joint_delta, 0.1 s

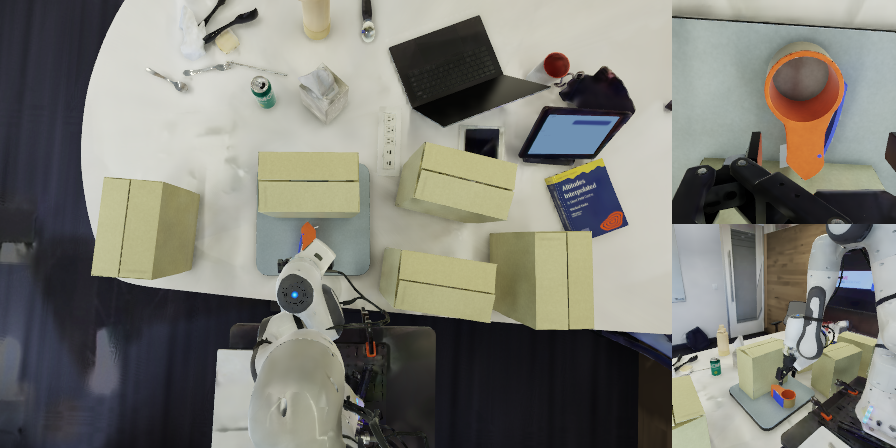R joints 15 19 -8 -158 -19 185 21, 389 73 167, 11 0 -99, -7 100 0, 88. Camera 451 8 1107, 4 -2 -100, 1 -100 2

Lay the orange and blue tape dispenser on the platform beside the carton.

done
